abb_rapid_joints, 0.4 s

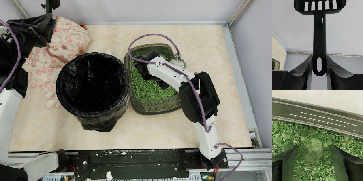R joints 35 131 101 -76 51 112, 385 -174 30, 27 -73 -62, -94 -35 0, 59. L joints 9 77 65 11 24 -93, 447 271 370, 97 -26 -2, 3 4 100, 21. Camera 39 3 789, 35 -2 -94, -2 -100 1
T_ROB_R: MoveAbsJ [35.2,131.4,101.3,-76.1,50.8,111.9], vmax, fine, tool0;
T_ROB_R: g_MoveTo 58.8;
T_ROB_L: MoveAbsJ [8.8,77.3,65.1,11.5,23.8,-92.6], vmax, fine, tool0;
T_ROB_L: g_MoveTo 21.4;

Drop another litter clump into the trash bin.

T_ROB_R: MoveAbsJ [35.1,131.3,99.7,-72.9,50.2,111.4], vmax, fine, tool0;
T_ROB_R: g_MoveTo 59.1;
T_ROB_L: g_MoveTo 0.0;
